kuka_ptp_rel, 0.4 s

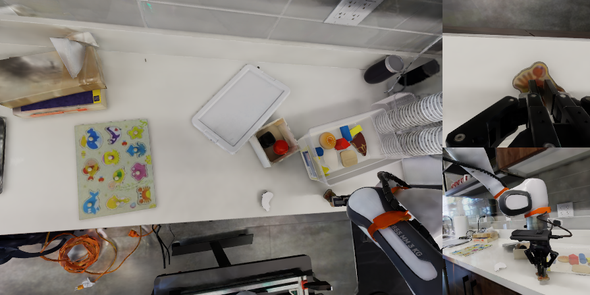R joints 2 9 -43 -139 9 145 -50, 370 -320 44, -3 -1 -100, -3 100 -1, 11. Camera 454 200 700, 16 -17 -97, -4 -99 17

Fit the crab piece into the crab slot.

PTP_REL {A1 0.64, A2 -12.12, A3 7.46, A4 -7.32, A5 -13.54, A6 -2.02, A7 22.97}
GRIP(0.1)
